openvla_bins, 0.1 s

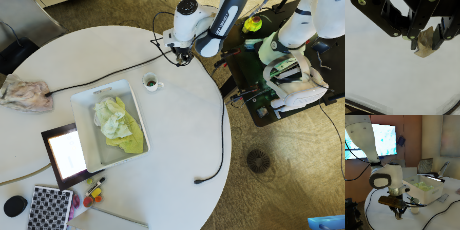R 44 -299 909, -2 19 98, -79 -60 11, 28. Camera 949, 0 -19 -98

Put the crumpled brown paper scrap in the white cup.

118 133 120 128 125 113 0
